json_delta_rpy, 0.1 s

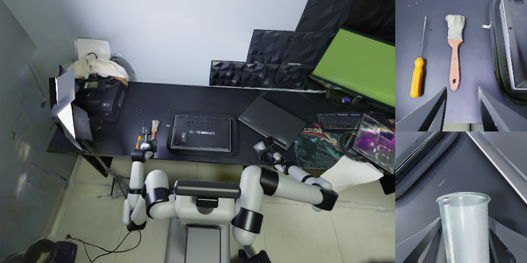R 427 -335 51, 68 38 -62, 49 -87 0, 59. L 406 314 97, 70 0 -72, 1 -100 0, 40. Camera -170 23 1191, 52 2 -85, 6 -100 1

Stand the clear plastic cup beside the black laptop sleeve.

{"right": {"position": {"x": -0.4, "y": 1.3, "z": -1.1}, "rotation": {"roll": -0.1, "pitch": 0.0, "yaw": 0.1}, "grip": 0.64}, "left": {"grip": 0.45}}
